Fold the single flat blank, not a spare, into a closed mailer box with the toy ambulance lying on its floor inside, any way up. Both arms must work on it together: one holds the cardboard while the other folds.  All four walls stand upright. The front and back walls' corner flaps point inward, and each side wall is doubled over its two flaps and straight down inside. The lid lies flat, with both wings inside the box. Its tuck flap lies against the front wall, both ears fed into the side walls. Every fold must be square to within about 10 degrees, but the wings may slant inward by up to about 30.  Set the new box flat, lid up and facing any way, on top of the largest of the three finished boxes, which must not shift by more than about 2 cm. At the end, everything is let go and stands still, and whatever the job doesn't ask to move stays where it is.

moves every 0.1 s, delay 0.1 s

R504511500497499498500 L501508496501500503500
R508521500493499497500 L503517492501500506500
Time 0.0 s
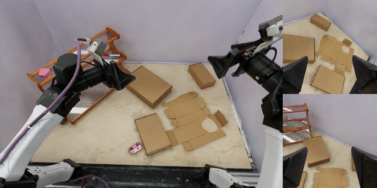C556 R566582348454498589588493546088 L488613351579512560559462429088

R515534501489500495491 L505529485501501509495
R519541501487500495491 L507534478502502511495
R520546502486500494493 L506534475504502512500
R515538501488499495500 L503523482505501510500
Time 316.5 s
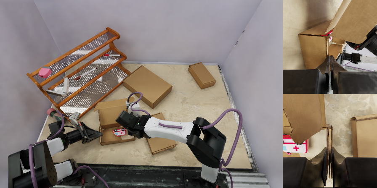C556 R494706334485581556598507516008 L449701325580531552533406506000

L495510504500497506500
L495511504500497506500
L494511504500497506500
L494511504500497506500
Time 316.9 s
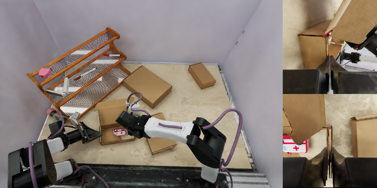C556 R494706334485581556598507516008 L450701325580530552532405505000

L495510504499497506500
L495509503499497506500
L495509503499497506500
L495509503499497506500
L495509503499497506500
L495509503499497506500
L495509503499497506500
L495509503499497506500
L495509503499497506500
L495509503499497506500
L495509503499497506500
L495509503499497506500
L495509503499497506500
L495509503499497506500
R501500501 L495509503499497506500
R501501501501500500514 L495509503499497506500
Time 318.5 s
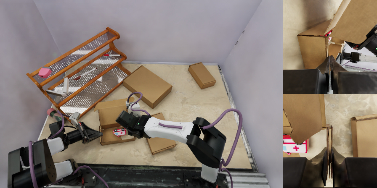C556 R494706334485581556598507516008 L450701325581529551532405505000

R501501500500500500514 L495509503499497506500
R502500500500500500516 L495509503499497506500
R497490503502500503506 L495509503499497506500
R497479505504501504500 L495509503499497506500
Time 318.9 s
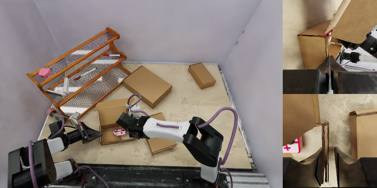C556 R496710333489584553599503517022 L450701325581529551532405505000

R497473504503501503500 L495509503499497506500
R497462504504501504500 L495509503499497506500
R497450504504501504500 L495509503499497506500
R495448505505501506500 L495509503499497506500
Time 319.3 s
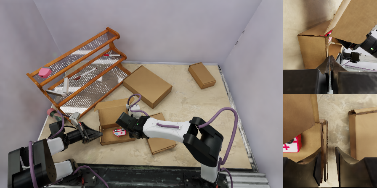C556 R496709332490585552599501517025 L450701325581529551532405505000

R493448508506501508500 L495509503499497506500
R488453511506502511514 L495509503499497506500
R484457515506503513514 L495509503499497506500
R478457520507504515528 L495509503499497506500
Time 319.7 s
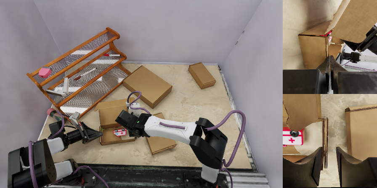C556 R497704331490585551599501517029 L450701325581529552532405505000

R474455523507505518519 L495509503499497506500
R474457527507505517516 L495509503499497506500
R477462532506505516500 L495509503499497506500
R479467535506504514500 L495509503499497506500
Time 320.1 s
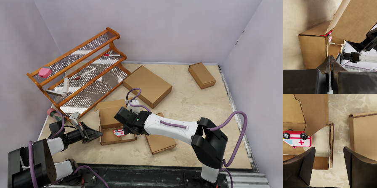C556 R494699334486584553598506516058 L450701325581529552532405505000

R481474536505503511500 L495509503499497506500
R483479531505502509500 L495509503499497506500
R484481526505501508500 L495509503499497506500
R489480519505500508500 L495509503499497506500
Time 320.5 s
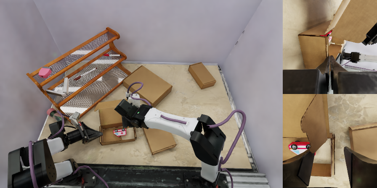C556 R492697340485583554599510513059 L450701325581529552532405505000

R491477517506500509500 L495509503499497506500
R495476517506500509500 L495509503499497506500
R499476516506501509500 L495509503499497506500
R499476515506501509500 L495509503499497506500
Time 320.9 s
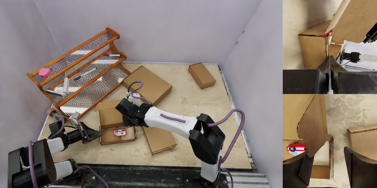C556 R493698342485584553599510513059 L450701325581529552532405505000

R500474513507501509500 L495509503499497506500
R498470513508501510500 L495509503499497506500
R498467513508500511500 L495509503499497506500
R496467514508501511500 L495509503499497506500
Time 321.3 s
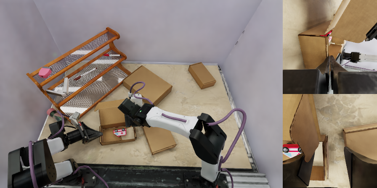C556 R496699342486584552599508513059 L450701325581529552532405505000

R496469515508501510500 L495509503499497506500
R497470515508501510500 L495509503499497506500
R496472513507501510500 L495509503499497506500
R495471513507501510500 L495509503499497506500
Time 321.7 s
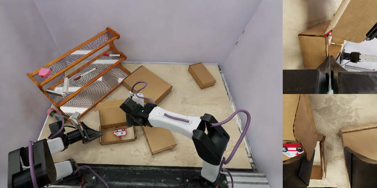C556 R498699342486584552599509513059 L450701325581529552532405505000

R492470514508501510500 L495509503499497506500
R491470513508501510500 L495509503499497506500
R491470513508501510500 L495509503499497506500
R491470513508501510500 L495509503499497506500
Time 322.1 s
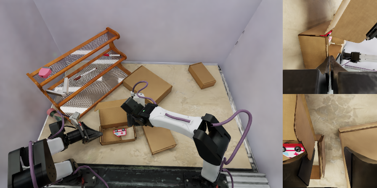C556 R498699342485584552599509513059 L450701325581529552532405505000

R492473512507501509500 L495509503499497506500
R494481510505501506500 L495509503499497506500
R496492506503500503500 L495509503499497506500
R498501502 L495509503499497506500
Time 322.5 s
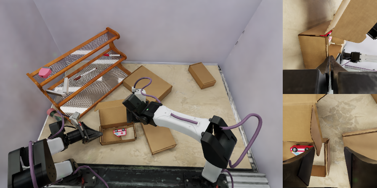C556 R497691345479579558598517513059 L450701325581529552532405505000

R499503501 L495509503499497506500
R500503500 L495509503499497506500
R501504499 L495509503499497506500
R501504499 L495509503499497506500
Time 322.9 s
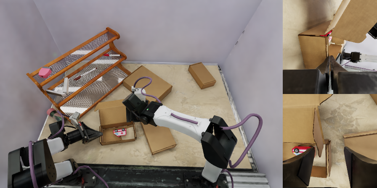C556 R496691346478578558598518513059 L450701325581529552532405505000

R501504499 L495509503499497506500
R501504499 L495509503499497506500
R501504499 L495509503499497506500
R501504499 L495509503499497506500
R501503500 L495509503499497506500
R502504500498501495500 L495509503499497506500
R503504500497502491500 L495509503499497506500
R499500503496502486489 L495509503499497506500
R496493507496503482489 L495509503499497506500
R490488509496503481484 L495509503499497506500
R490488507496503481491 L495509503499497506500
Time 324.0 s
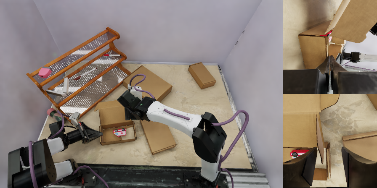C556 R493691349487582556599508511048 L450701325581529552532405505000

R495496505497503483485 L495509503499497506500
R500503503498504485490 L495509503499497506500
R506506500498504488491 L495509503499497506500
R506505499499504491500 L495509503499497506500
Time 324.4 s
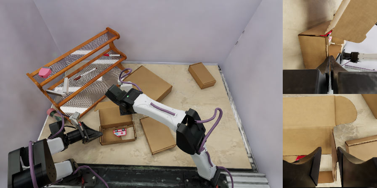C556 R488689353497584554599497511032 L450701325581529552532405505000

R507502497500504493490 L495509503499497506500
R506498497501504494491 L495509503499497506500
R504496497502505493484 L495509503499497506500
R502496497502505493489 L495509503499497506500
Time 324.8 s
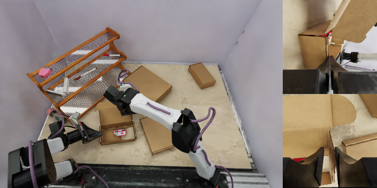C556 R489691353503585553599490509021 L450701325581529552532405505000

R501497496502505492486 L495509503499497506500
R502498495501505492492 L495509503499497506500
R503497496501505493490 L495509503499497506500
R502497497501504495500 L495509503499497506500
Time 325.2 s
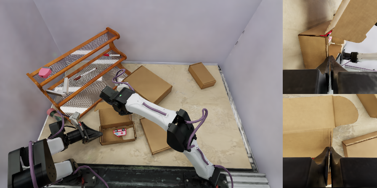C556 R488691354509583554599485506003 L450701325581529552532405505000

R501497497502503497500 L495509503499497506500
R500497498503502498500 L495509503499497506500
R499494497508502500500 L495509503499497506500
R498493497513502501499 L495509503499497506500
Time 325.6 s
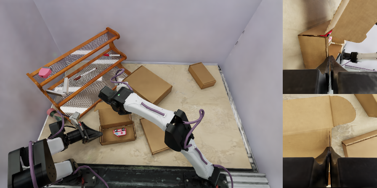C556 R488690354511583555599484504001 L450701325581529552532405505000

R499490494518502503499 L495509503499497506500
R500488491520502504499 L495509503499497506500
R500488490522502505499 L495509503499497506500
R501488489522502505499 L495509503499497506500
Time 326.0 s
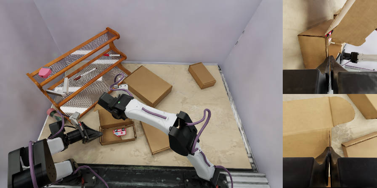C556 R488689352511573567599484501001 L450701325581529552532405505000

R501489488522502505499 L495509503499497506500
R501490487521501505499 L495509503499497506500
R501491487520501505499 L495509502499497505500
R501492486520501505499 L495509503499497506500
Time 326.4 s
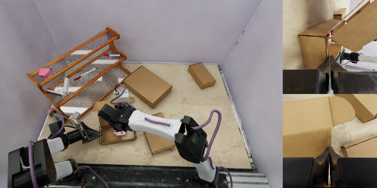C556 R488687350509559580599487498001 L450701325581529552532405505000

R501493485520501505499 L495509503499497506500
R501494485520500505499 L496509502499498506500
R501494485520500505499 L495509503499497506500
R500495485519500505499 L495509503499497506500
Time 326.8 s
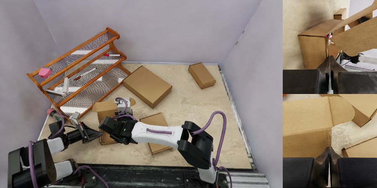C556 R489686346508541591599491495001 L450701325580529552532405505000

R500496484519499504499 L495509503499497506500
R500496484518499504499 L495509503499497506500
R500497487513499503499 L495509502499497505500
R500499489509498502499 L495509502499497505500
